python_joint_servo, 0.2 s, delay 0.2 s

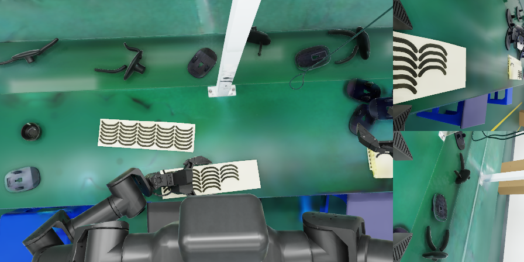R joints -13 -131 84 -119 -91 -48 27, 338 -503 214, 77 35 -53, 41 -91 0, 107. L joints 11 53 -43 -134 7 24 -30, 167 -36 2, 6 -83 -56, -100 -7 0, 108. Camera 158 34 1113, 17 -1 -99, -4 -100 0
right.servo_j([-0.227, -2.279, 1.466, -2.071, -1.593, -0.840, 0.470])
right.gripper.move(0.107)
left.servo_j([0.188, 0.919, -0.750, -2.336, 0.123, 0.419, -0.523])
left.gripper.move(0.108)

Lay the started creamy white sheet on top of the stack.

right.gripper.move(0.108)
left.servo_j([0.182, 0.918, -0.753, -2.350, 0.118, 0.448, -0.523])
left.gripper.move(0.099)
